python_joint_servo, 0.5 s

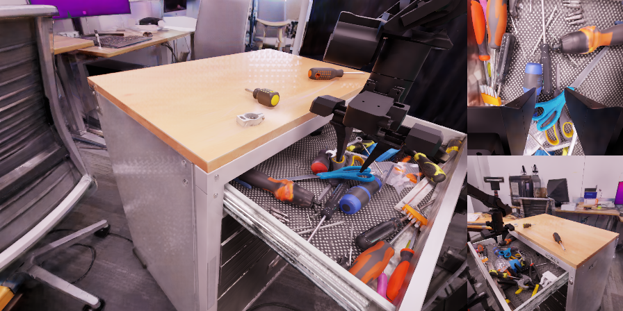R joints 31 104 74 -55 -9 -66, 284 197 -35, -1 17 -98, 99 12 1, 37. Camera 170 590 200, 60 -57 -57, -66 -75 6
arm.servo_j([0.533, 1.817, 1.288, -0.960, -0.155, -1.151])
arm.gripper.move(0.037)

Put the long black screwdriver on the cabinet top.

arm.servo_j([0.608, 1.877, 1.307, -0.940, -0.153, -1.110])
arm.gripper.move(0.038)
